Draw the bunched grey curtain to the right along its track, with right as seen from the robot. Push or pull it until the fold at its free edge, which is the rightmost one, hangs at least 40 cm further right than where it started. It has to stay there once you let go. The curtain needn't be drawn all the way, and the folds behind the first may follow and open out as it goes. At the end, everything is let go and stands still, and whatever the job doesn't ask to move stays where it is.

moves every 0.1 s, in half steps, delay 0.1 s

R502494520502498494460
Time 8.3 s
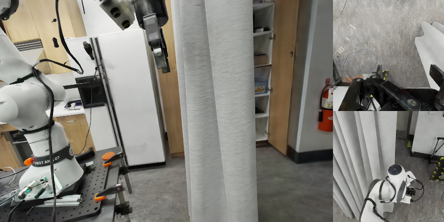C517 R499504350508597478508522597088e375428381

R502488539502498486460
R505476582505494472460
R502464616509492461460
R496452648512490451460
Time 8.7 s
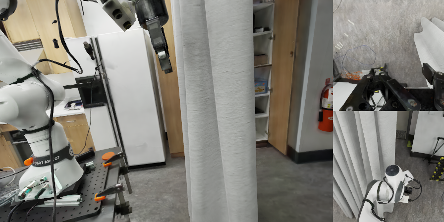C517 R502502356514597479508521598061e372428381

R492446661514490446460
R488446666514490444460
R489448665514490444462
R493452664513490447471
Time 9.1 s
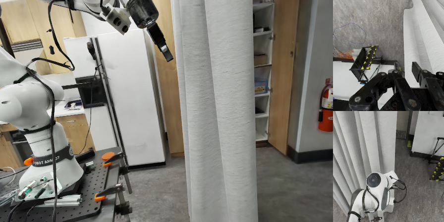C517 R504495376537592484506515599029e360431382

R498452661514490450480
R507454658513490454490
R515454654512492456500
R528460640510492461500
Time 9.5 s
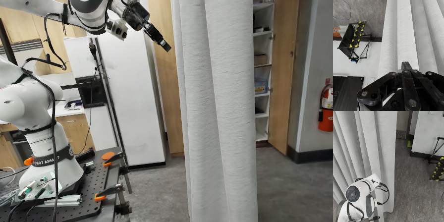C517 R505486405563577493502507600000e350435383

R539464624509494465500
R562474587507496471500
R581482560504498476500
R598490530502500480500
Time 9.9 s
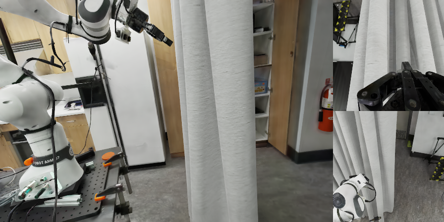C517 R509481424576565500499501600000e351435387

R607492514501500484500
R597494504502498488500
R586494501501498492500
R560492503
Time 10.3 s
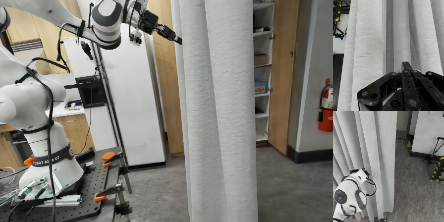C517 R520481426581559501498501600000e359432393

R538490506
R523488507
R515488507
R511488504
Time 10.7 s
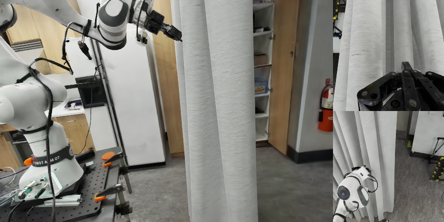C517 R526482426581559502498500600000e366430394

R512488502
R510490501
R508494501
R506498502
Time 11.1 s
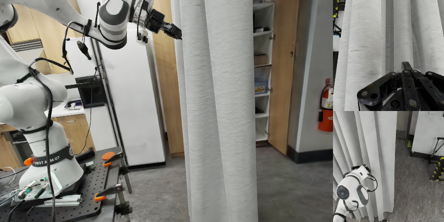C517 R527480426582557502498501600000e366430394

hold
hold
hold
hold
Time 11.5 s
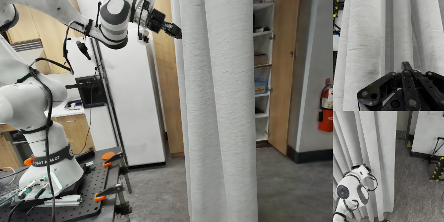C517 R528480426582557502498501600000e367430394

hold
R503500490
R509500480500502500500
R510502470500504500500
R510502461
R507500458500504500500
R505500458
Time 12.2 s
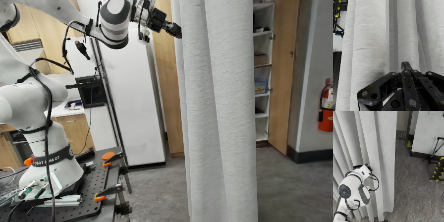C517 R529480423582557500500500600000e367430395

R502502456500504500500
R499502451
R498502430498506499500
R497502413498506499500
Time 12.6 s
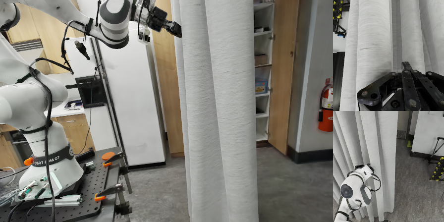C517 R529480419582557499502499600000e367430394

R495502391498508499500
R494502376498510499500
R493502359497512501500
R493502348497512501500
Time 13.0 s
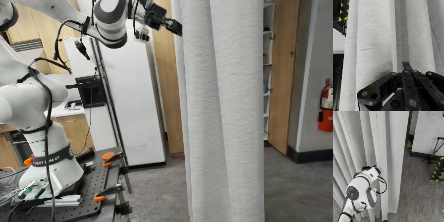C517 R529480407582557494508499600000e365430393

R493502340497512501500
R492502338498514499500
R494502338498514499500
R494502338498514499500
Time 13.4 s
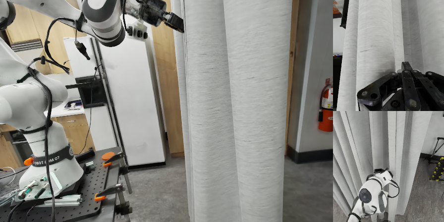C517 R528480384581557487516500599000e364430390

R494502338498514499500
R494504338498514499500
R495506341500514500500
R496506339499514502500
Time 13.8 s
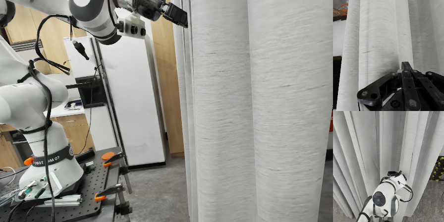C517 R527480361580557480525499597000e365430387

R498506346499514502500
R499506355499512502500
R500506382499510502500
R503506406499508502500
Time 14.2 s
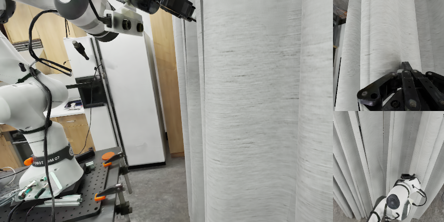C517 R526480342578556474532500595000e368429384

R504504442
R504504468
R504504482
R504504489
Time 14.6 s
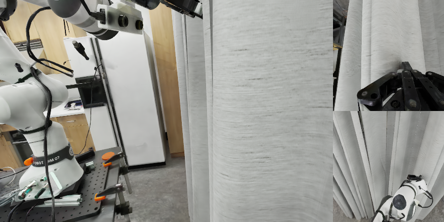C517 R526480331577557471535500594000e371428382

R504504489
R503504490
R502504494
R503504499
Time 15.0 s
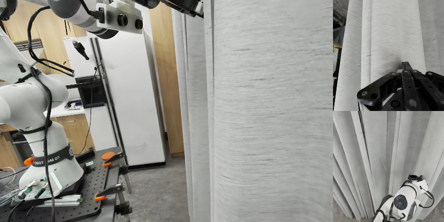C517 R526480330577557471535501594000e371428382

R503504503
R503504505
R501502504
R501500504
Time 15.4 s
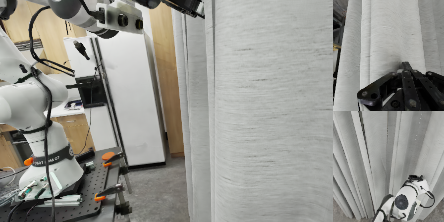C517 R527480329577557471535501594000e372428381

R499498504
R499498504
R499498504
R499498504
R497498503
R497498503
R497498503
R478498516500500500540
R458498531500500500540
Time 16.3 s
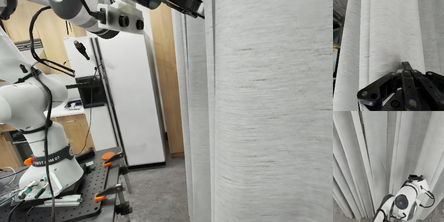C517 R527481330577557471535500594002e371428381

R424496553502500501540
R389498569502500501540
R378500570501502503540
R378504563499504504540
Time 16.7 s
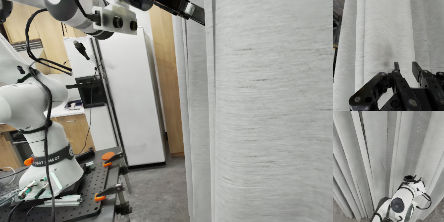C517 R521479336578556473533499595034e364430383

R407508541499506504540
R436512521499506504540
R459516503498506506532
R474518496498506506524
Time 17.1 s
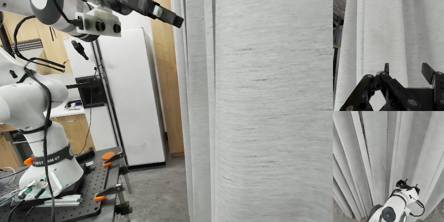C517 R511477343579555474532498595069e351435387

R481516494498506506515
R484516493498506506506
R485510495498506506500
R488506498
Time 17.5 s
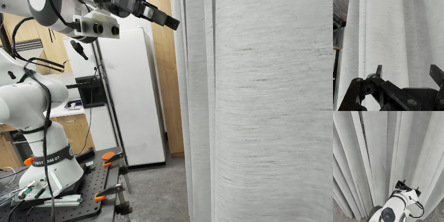C517 R509479343578557473533499594088e350435388

R494500500
hold
hold
hold
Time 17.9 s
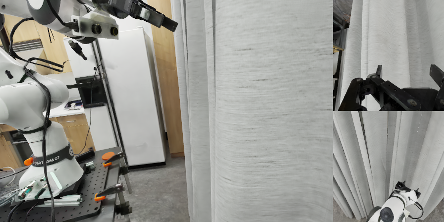C517 R508479343577558471535500594088e349436390

hold
hold
hold
hold
